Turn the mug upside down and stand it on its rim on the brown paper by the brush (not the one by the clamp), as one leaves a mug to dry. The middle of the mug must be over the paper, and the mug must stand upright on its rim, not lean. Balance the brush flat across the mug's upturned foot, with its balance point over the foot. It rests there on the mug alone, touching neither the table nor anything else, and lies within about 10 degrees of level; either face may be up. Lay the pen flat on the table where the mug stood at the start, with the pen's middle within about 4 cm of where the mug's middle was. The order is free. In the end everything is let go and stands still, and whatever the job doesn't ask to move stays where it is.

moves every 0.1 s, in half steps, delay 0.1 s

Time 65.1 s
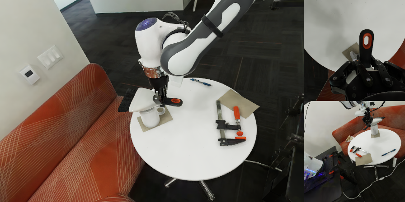C546 R487639376501600501471501404036e591519356

R503528499
R501530498
R500530500
R498524499
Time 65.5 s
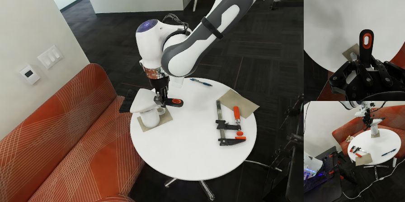C546 R488641377502600500471501404036e591519356

R496520499
R494518501
R493516500
R493516500
R493514500
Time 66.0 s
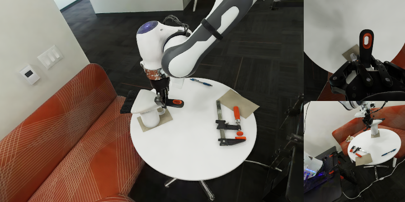C546 R488642376502600500470501404036e591520357

R494512501
R499508502
R502506501
R503506499
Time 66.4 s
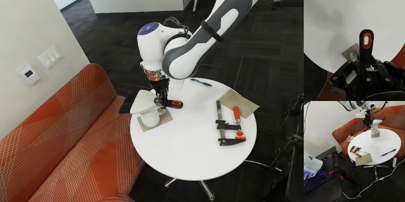C546 R487643377501600500471500404036e591520357

R503504499
R503504499
R503504499
R501504498
R501504498
R501504498
R501504498
R501504498
R501504498
R501504498500500500530
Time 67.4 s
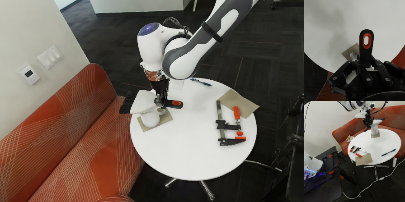C546 R487643377501600501471501404036e590521357

R501504498500500500530
R501502498500500500530
R499498502500502500522
R498488503501502503514
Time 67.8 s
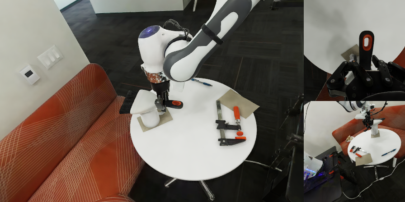C546 R488646376501600500472500404057e590521357

R495484504502502501505
R498484503
R501484503
R501486503
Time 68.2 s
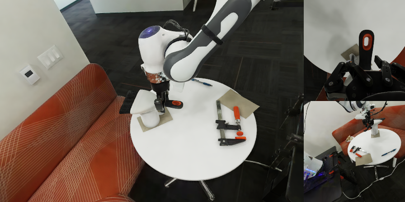C546 R488645376500600500471500404066e590521357

R502490501
R504496501
R506500499
R507502497
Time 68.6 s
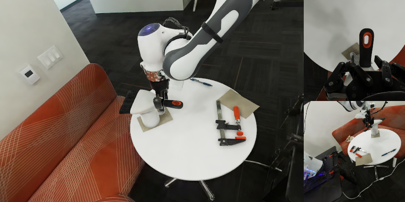C546 R487644377500600501471501404066e590521357

R507484497
R504466498
R507436497
R510412492
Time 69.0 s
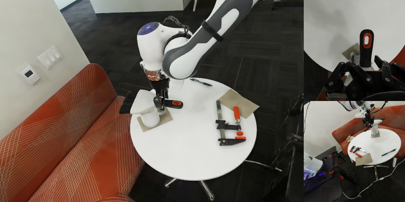C546 R487642377501600501471502404066e591519356

R523398487
R538394482
R548410482
R551426481494500501500
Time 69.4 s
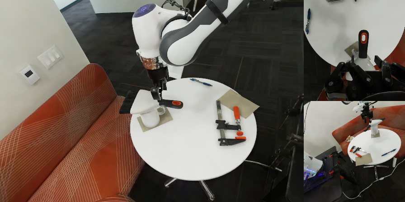C546 R488627377501600503470503405066e595512354

R542456484493498500500
R531480487493498500500
R521496487493496500500
R513504487493496500500
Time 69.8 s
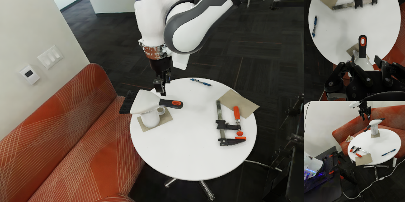C546 R492620376501600503469504405066e599505352

R508504488492496502500
R505500489493496503500
R503498495493496503500
hold
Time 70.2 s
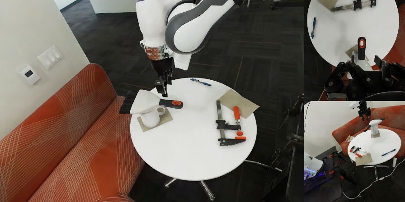C546 R494620375502600501470502405066e600505352

hold
hold
R497500498
R497502498
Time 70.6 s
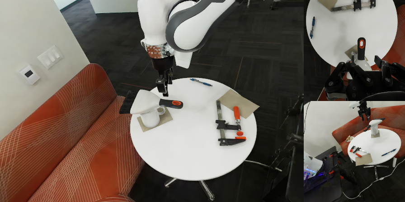C546 R494620375501600500471500404066e601504353

hold
hold
hold
hold
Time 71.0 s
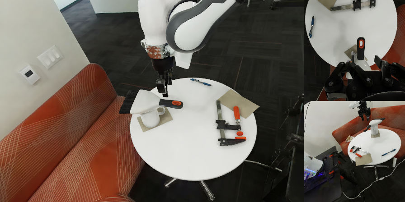C546 R494620374500600500471500404066e601504353

hold
hold
hold
hold
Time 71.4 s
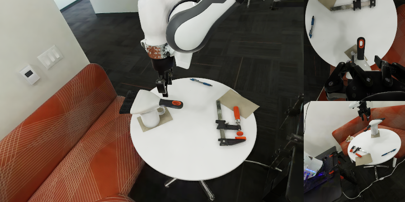C546 R494620374500600500471500404066e601504353

hold
hold
hold
hold
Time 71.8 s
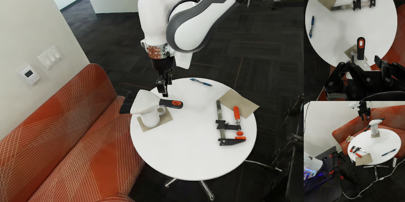C546 R494620374500600500471500404066e601504353

hold
hold
hold
hold
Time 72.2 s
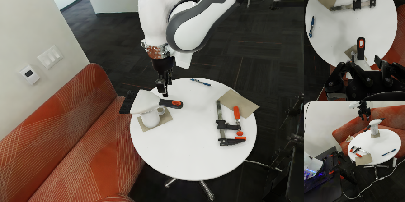C546 R494620375500600500471500404066e601504353

done
